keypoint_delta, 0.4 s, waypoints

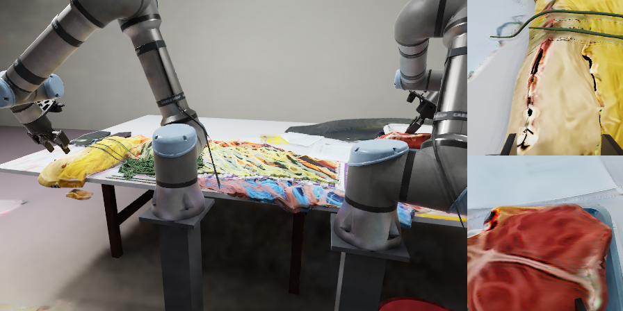R 697 322 1230, -41 88 24, 53 2 85, 33. L -650 335 1107, 15 87 48, 95 0 -30, 72. Camera 425, 0 31 95, 100 0 0

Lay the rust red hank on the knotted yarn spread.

R501463500517500529483499475 L500500500504500499496500501
